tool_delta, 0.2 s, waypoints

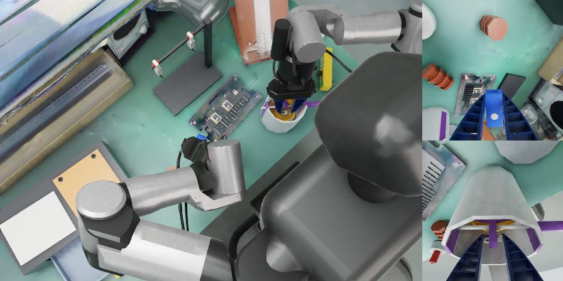R 212 1082 297, 2 94 -34, 100 1 8, 28. L -38 1039 183, -26 90 34, -88 -37 30, 24. Camera 1202, 0 98 19, 100 0 0

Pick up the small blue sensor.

R499500500500499500512 L500500500500500500476
